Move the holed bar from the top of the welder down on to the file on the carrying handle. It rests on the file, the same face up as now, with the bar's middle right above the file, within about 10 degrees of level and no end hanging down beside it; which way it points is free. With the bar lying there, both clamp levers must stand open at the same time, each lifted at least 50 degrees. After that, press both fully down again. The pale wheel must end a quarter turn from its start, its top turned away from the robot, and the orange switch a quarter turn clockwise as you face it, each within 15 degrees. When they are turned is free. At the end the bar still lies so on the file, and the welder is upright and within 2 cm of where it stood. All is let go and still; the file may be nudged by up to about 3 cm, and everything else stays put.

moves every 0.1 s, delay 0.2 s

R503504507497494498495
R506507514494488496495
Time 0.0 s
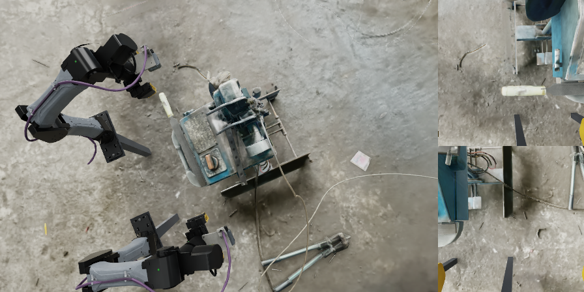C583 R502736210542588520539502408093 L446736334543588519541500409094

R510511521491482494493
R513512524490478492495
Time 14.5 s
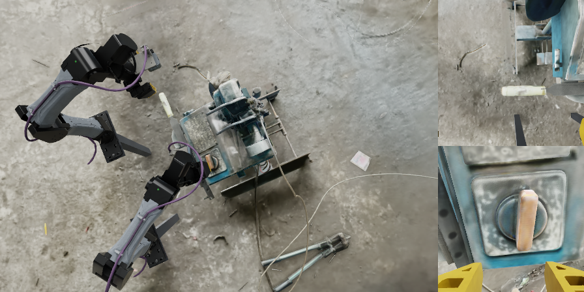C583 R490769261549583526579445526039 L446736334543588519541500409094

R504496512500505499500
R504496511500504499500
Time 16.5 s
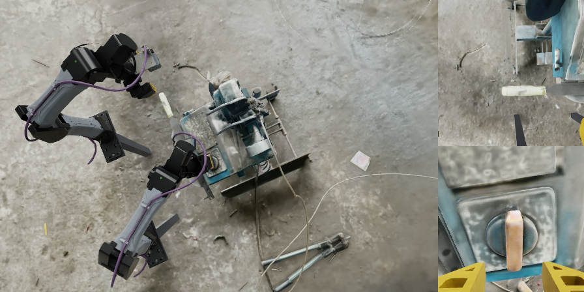C583 R492770267551583521581445521035 L446736334543588519541500409094

R510517504502498500495
R505510504502498500489
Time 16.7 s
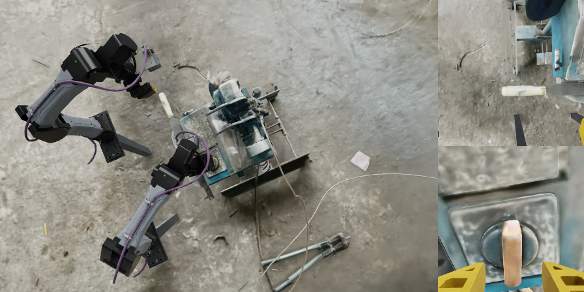C583 R495773267551583520581445520034 L446736334543588519541500409094

R503508503502498500491
R502509501501498501495
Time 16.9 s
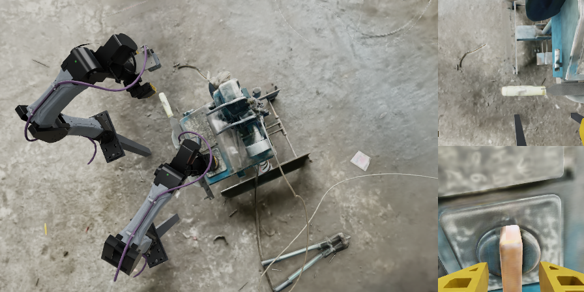C583 R496775268552583520581444520029 L446736334543588519541500409093

R501509501
R501509501
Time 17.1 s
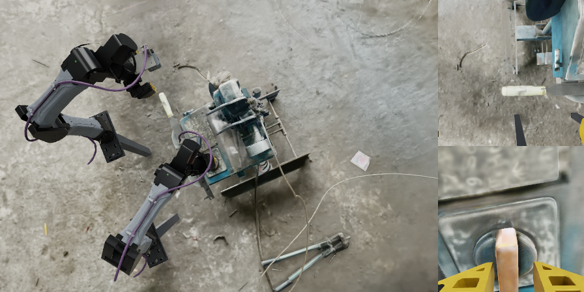C583 R496775268552583521581444519023 L446736334543588519541500409093

R501509501
R501508500500498501485
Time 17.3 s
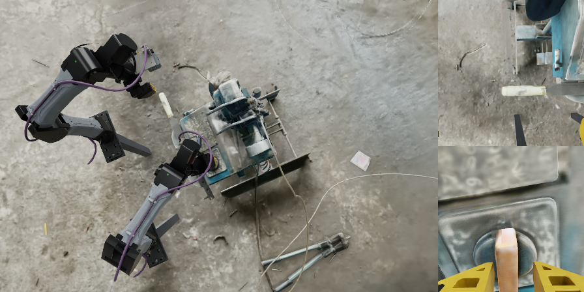C583 R496775268552582521580444519023 L446736334543588519541500409093

R500505500500498501485
R500502501501499500493
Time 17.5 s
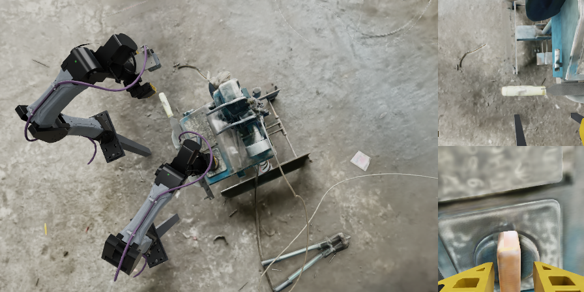C583 R496776268551583521581445520015 L446736334543588519541500409093

R501501501501500500495
R501501501501500500495
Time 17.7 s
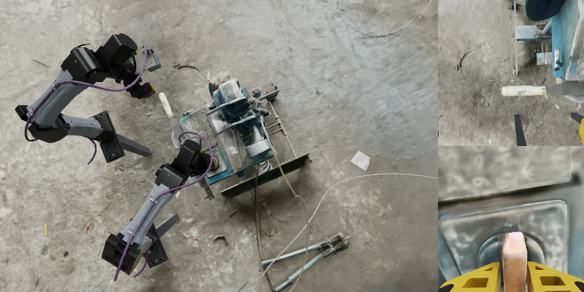C583 R496777268551583522581445521014 L446736334543588519541500409093

R501501501501500500495
R501501500505507502490
R502501500509514503490
R502501500521532508490
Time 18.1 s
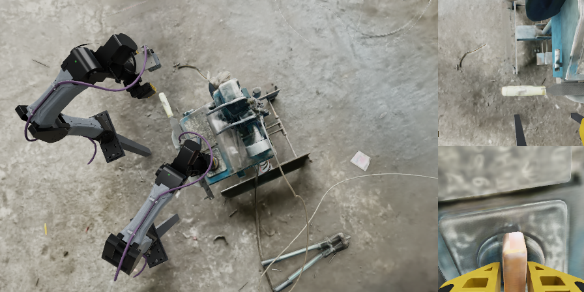C583 R496777268551583522581445521014 L446736334543588519541500409093

R501501500531548512490
R501501499538560516490
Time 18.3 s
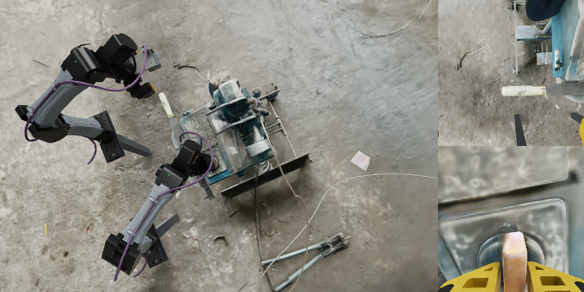C583 R496777268551583522583445514014 L446736334543588519541500409093

R500502499542566517490
R499502500542567517490
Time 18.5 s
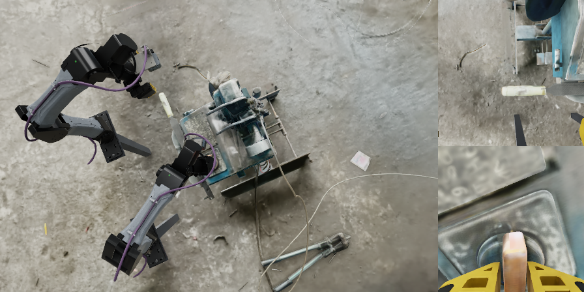C583 R497776268551583522586452481014 L446736334543588519541500409093

R499503500542567517490
R499504498535557514490
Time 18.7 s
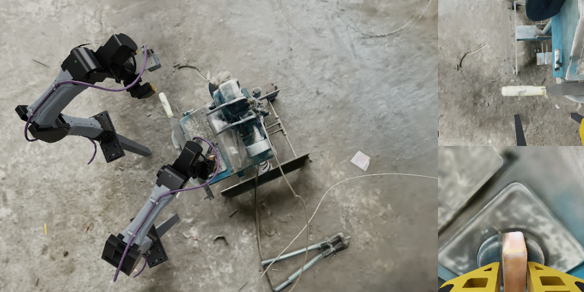C583 R497776268551583522581462455014 L446736334543588519541500409093

R498504498528546511490
R497504498522537509490
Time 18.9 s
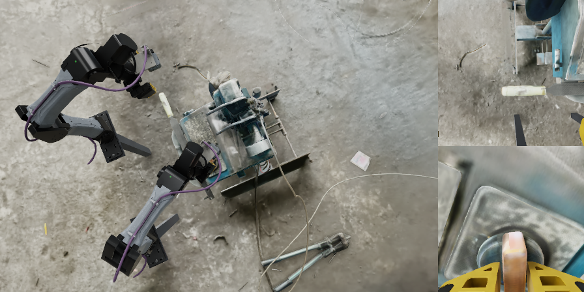C583 R498776267551583521565479427014 L446736334543588519541500409093

R497504499519532507490
R497504500514523505490
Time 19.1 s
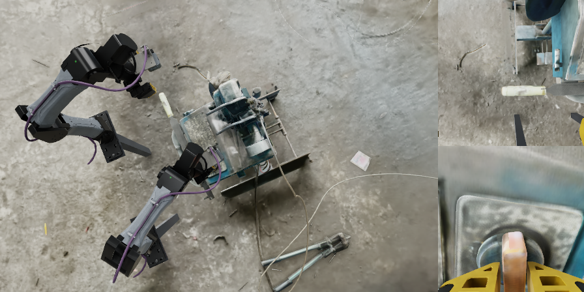C583 R498776266551583521545495411014 L446736334543588519541500409093

R497504500508515503490
R497504500505508501523
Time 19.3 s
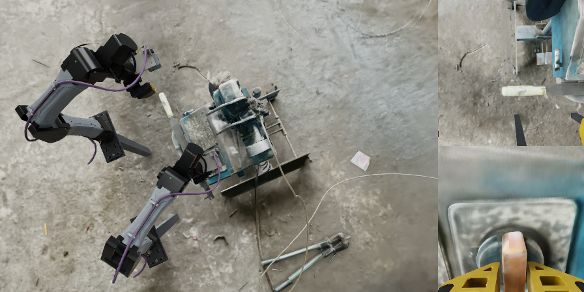C583 R498776266551583521537501407014 L446736334543588519541500409093

R497504501502505500523
R497503501501504500518
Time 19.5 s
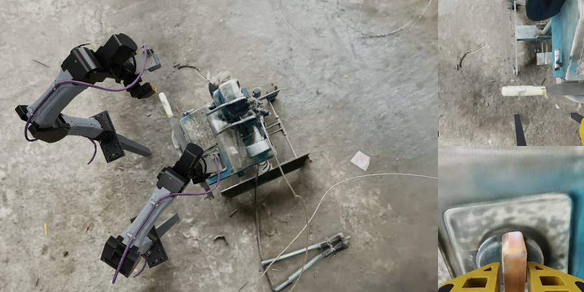C583 R498776266551583521530506405016 L446736334543588519541500409093

R498499502
R500498501
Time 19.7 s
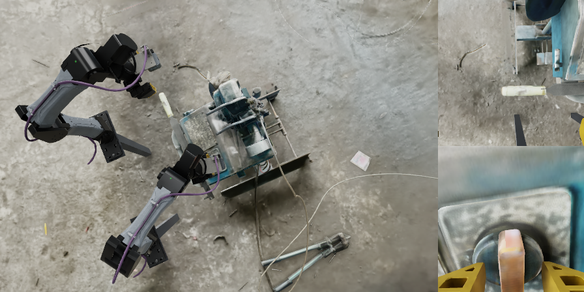C583 R498778266550584521528507404035 L446736334543588519541500409093

R501497499
R497489496503507500505
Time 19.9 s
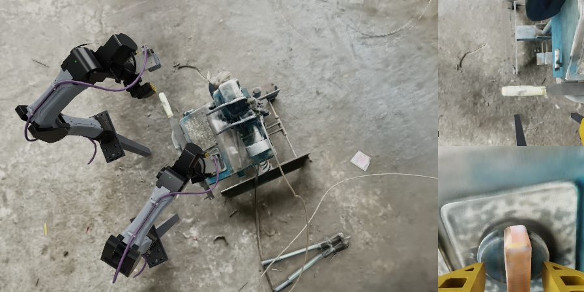C583 R497778266550584521527508404035 L446736334543588519541500409093

R491481494507512502500
R490473493512516503508 L506503491502500494493
